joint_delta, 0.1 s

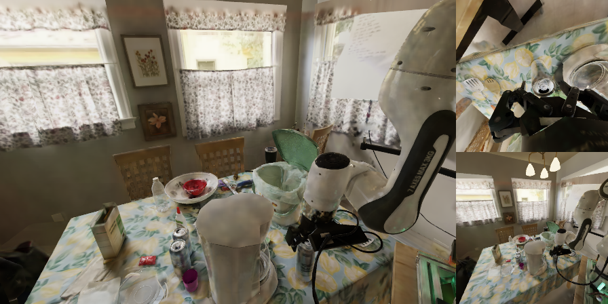R joints -33 2 24 -164 -52 172 82, 362 -12 135, 13 -11 -98, 63 77 0, 88. Camera 226 477 663, 64 -68 -36, -75 -66 -7

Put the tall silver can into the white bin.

R500500500500500500500469
